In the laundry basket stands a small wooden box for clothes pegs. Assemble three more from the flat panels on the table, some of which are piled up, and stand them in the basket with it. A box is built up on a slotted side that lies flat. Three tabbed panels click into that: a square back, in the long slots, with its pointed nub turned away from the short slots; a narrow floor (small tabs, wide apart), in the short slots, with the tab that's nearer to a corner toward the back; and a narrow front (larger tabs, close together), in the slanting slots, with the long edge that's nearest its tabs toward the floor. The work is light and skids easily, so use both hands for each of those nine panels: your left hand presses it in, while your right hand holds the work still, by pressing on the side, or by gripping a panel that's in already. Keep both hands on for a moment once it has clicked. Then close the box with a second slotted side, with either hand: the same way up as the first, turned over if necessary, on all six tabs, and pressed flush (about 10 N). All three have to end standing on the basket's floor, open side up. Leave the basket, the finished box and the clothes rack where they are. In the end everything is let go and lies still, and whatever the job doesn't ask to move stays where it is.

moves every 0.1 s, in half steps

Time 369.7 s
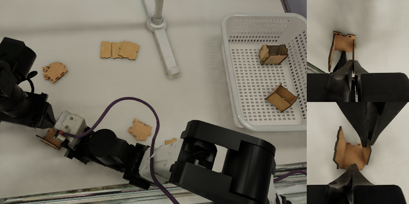C568 R459676290412530537539499592000 L456667298507599492521507598003

R511522495497500492500 L492500503501498506499
R511522495497500492500 L494500501
R511522495497500492500
R511522495497500492500 L504500498
R511522493497500492500 L504500498
R511522495497500492500 L504500498
R511522495497500492500 L504500498
R511522495497500492500 L504500498
R511522493497500492500 L504500498
R511522493497500492500 L504500498
R511522495497500492500 L504500498
R511522495497500492500 L504500498
R511522495497500492500 L502500498500500500499
R511522495497500492500 L500500500
R511522495497500492500 L498498500501498506499
R511522495497500492500 L496496498503496510499
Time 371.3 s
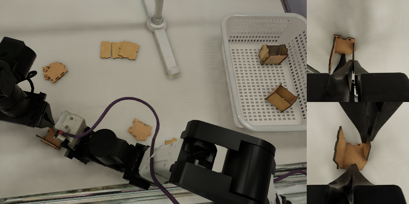C568 R459676290412530537539499592000 L454667298502600493519506598003

R511522493497500492500 L498494498503496512499
R511522495497500492500 L500492498505496513499
R511522495497500492500 L500492498505498511499
R511522495497500492500 L500492498505498507499
R511522495497500492500 L500492498
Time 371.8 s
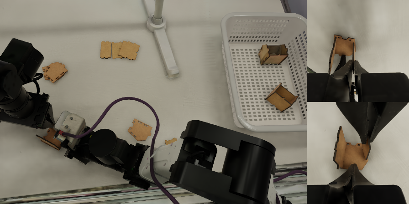C568 R459676290412530537539499592000 L454667298497600494519506598003

R511522495497500492500 L500492498
R511522495497500492500 L500492498
R511522493497500492500 L500492498
R511522495497500492500 L500494498
R511522495497500492500 L500496498
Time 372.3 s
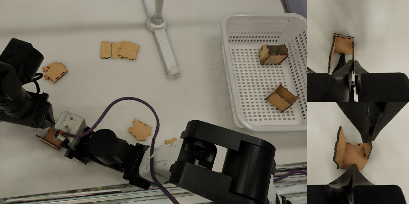C568 R459676290412530537539499592000 L455666298496600496518504598003

R511522495497500492500
R511522495497500492500
R511522493497500492500
R511522495497500492500
R511522495497500492500
R511522495497500492500
R511522495497500492500
R511522493497500492500 L500502500
R511522495497500492500 L500504502
R511522495497500492500 L500506502
R511522495497500492500 L500510502
R511522495497500492500 L500512500
R511522493497500492500 L500514500
R511522495497500492500 L500514498
R511522495497500492500 L498514498
R511522495497500492500 L498516496496500502499
R511522495497500492500 L496516496
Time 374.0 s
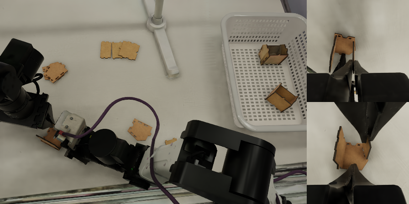C568 R459676290412530537539499592000 L455666298496600496518505598003

R511522495497500492500 L493520491495500506499
R511522495497500492500 L487524489493500507499
R511522495497500492500 L485526486493500507499
R511522493497500492500 L484532484491500509499
R511522495497500492500 L478542481490500513499
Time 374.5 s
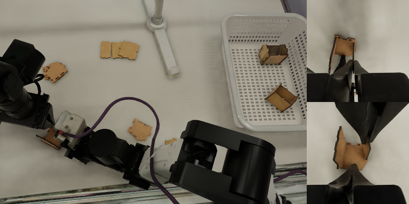C568 R459676290412530537539499592000 L454667298495600495518506598003

R511522495497500492500 L472552479490500515499
R511522495497500492500 L467564470486500519499
R511522495497500492500 L464574462482500520499
R511522493497500492500 L464574464482500520499
R511522495497500492500 L464572462482500520499
R511522495497500492500 L464572462482500520499
R511522495497500492500 L464572462482500520499
R511522493497500492500 L464568460482500518499
R511522495497500492500 L466564458480500518499
R511522495497500492500 L472550465482500514499
R511522495497500492500 L479536469487500511499
R511522495497500492500 L483526476489500509499
R511522495497500492500 L484518482493500507499
R511522495497500492500 L482526478489500509499
R511522493497500492500 L484526480489500509499
R511522493497500492500 L484526480491500509499
R511522495497500492500 L484526480491500509499
R511522495497500492500 L484526480491500509499
R511522495497500492500 L484526480491500509499
R511522495497500492500 L484526480491500509499
R511522495497500492500 L484526480491500509499
R511522495497500492500 L484526480491500509499
R511522495497500492500 L484526480491500509499
R511522495497500492500 L484526480491500509499
R511522495497500492500 L484526480491500509499
R511522495497500492500 L484526480491500509499
R511522495497500492500 L480530480491500511499
R511522495497500492500 L476536477491500511499
R511522493497500492500 L468552476488500515499
R511522493497500492500 L461566473484498518499
R511522495497500492500 L461574467482498520499
R511522495497500492500 L466578466481500522499
R511522495497500492500 L468576462482500520499
R511522493497500492500 L468576458482502520499
R511522495497500492500 L463576456482500520499
R511522495497500492500 L459574455482500520499
R511522495497500492500 L461574457482500520499
R511522495497500492500 L462574460482500520499
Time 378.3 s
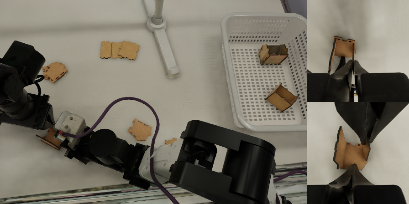C568 R459676290412530537539499592000 L454668298495600496517505598002

R511522495497500492500 L500500500500500500499
R511522495497500492500 L500500500500500500499
R511522495497500492500 L497496494
R511522495497500492500 L495502491
R511522495497500492500 L491508489
R511522495497500492500 L487514487500500504499
R511522493497500492500 L480530484497500508499
R511522495497500492500 L470546483492498513499
R511522495497500492500 L469560472486500517499
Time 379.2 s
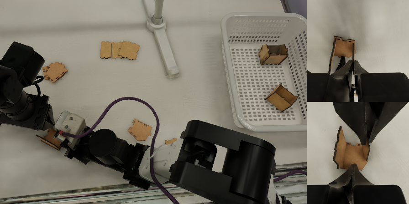C568 R459676290412530537539499592000 L454668298496600497517504598002

R511522495497500492500 L468574464480500520499
R511522495497500492500 L469576456480502520499
R511522495497500492500 L469574454480502520499
R511522495497500492500 L465572454480502520499
R511522493497500492500 L461572451480500520499
R511522493497500492500 L463572454480500520499
R511522495497500492500 L464572458480502520499
R511522495497500492500 L463572458480502520499
R511522495497500492500 L463572458480502520499
R511522495497500492500 L465570456480500518499
R511522495497500492500 L467568454478500518499
R511522495497500492500 L474550461483500512499
R511522495497500492500 L483532468485500508499
R511522495497500492500 L490514481491500505499
R511522495497500492500 L497498492498500502499
R511522493497500492500 L495502491
R511522495497500492500 L497502494498502502499
R511522495497500492500 L497502494
R511522495497500492500 L497502494
R511522493497500492500 L497502494
R511522493497500492500 L497502494
R511522495497500492500 L497502494
R511522495497500492500 L497502494
R511522495497500492500 L497502494
R511522495497500492500 L497502494
R511522495497500492500 L497502494
R511522495497500492500 L497502494
R511522495497500492500 L497502494
R511522495497500492500 L497502494
R511522495497500492500 L497502494
R511522493497500492500 L496502496
R511522495497500492500 L496502496
R511522495497500492500 L496502496
R511522495497500492500 L496502496
R511522495497500492500 L496502496
R511522495497500492500 L496502496
R511522495497500492500 L496502496
R511522495497500492500 L496502496
R511522493497500492500 L496502496
R506512497498500496500 L496502496
R500502498500500500500 L496502496
L496502496
R498494500500500502500 L496502496
R494488501502500504500 L498502496
R492482501501500506500 L498502496
R490476501503500508500 L498502496
R488472503503500510500 L498502496
R488472503503500510500 L498502496
R485468504505500513500 L498502496
R483464504505500513500 L498502496
R483464504505500513500 L498502496
R483466504505500513500 L498502496
R483466506505500513500 L498502496
R483466504505500513500 L498502496
R483466506505500513500 L498502496
R485466504505500513500 L498502496
R485466506505500513500 L498502496
R487466505503500512500
R487468505503500510500
R487468505503500510500
R488468503503500510500
